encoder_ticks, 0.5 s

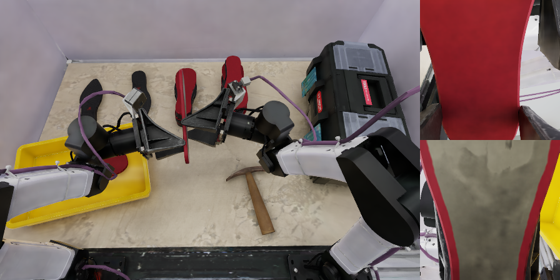R joints 31 104 44 67 -45 83, 297 38 226, 26 96 9, 23 3 -97, 90. L joints -16 88 28 65 59 -81, 258 59 216, 25 -97 4, -23 -2 97, 49. Camera 0 -7 694, 49 -1 -87, -1 -100 0
2398,3226,2553,2808,1542,2989,90,1864,3048,2363,2791,2722,1132,49

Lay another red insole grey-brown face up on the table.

2398,3227,2553,2800,1543,2989,90,1864,3048,2363,2791,2722,1132,9
